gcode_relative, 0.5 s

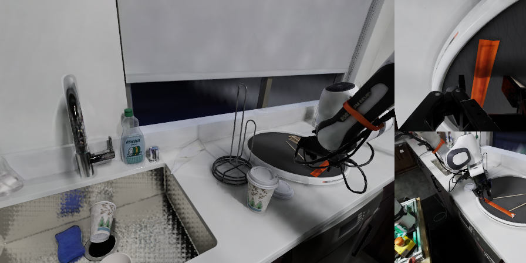R 528 -145 55, 12 -35 -93, 96 30 1, 48. Camera 135 556 462, 84 -36 -41, -37 -93 4

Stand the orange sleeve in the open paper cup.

G91 G1 X1.9 Y0.4 Z-20.7 A-0.1 B0.3 C-0.8 S48.2
